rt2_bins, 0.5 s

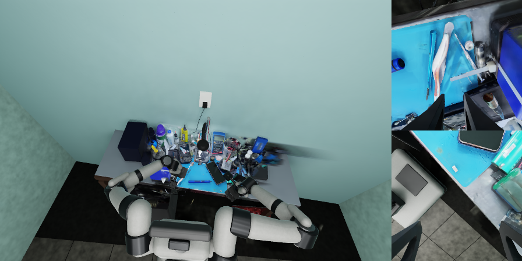R 318 -256 119, 18 18 -97, 70 -72 0, 84. L 428 82 72, 25 2 -97, 25 96 9, 21. Camera -100 -36 1203, 63 2 -78, 7 -100 3

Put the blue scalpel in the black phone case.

0 128 128 128 128 128 128 17 94 115 106 137 128 91 196
